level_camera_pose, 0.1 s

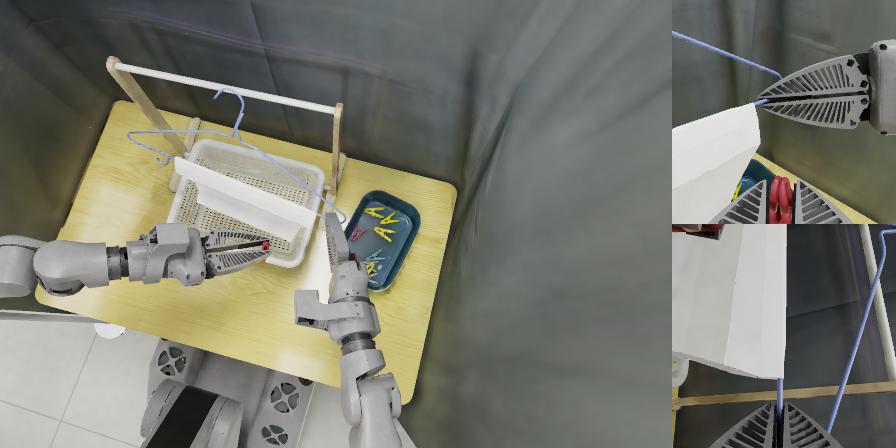R -8 880 209, -18 32 93, 16 -92 35, 3. L -138 886 156, 90 41 17, 27 -20 -94, 17. Camera 1247, 0 97 22, 100 0 0
R498720302482532593516408535003 L465721289590541517527480406017

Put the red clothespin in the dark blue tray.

R498720302482532593516408535000 L466727283589542520530483406002
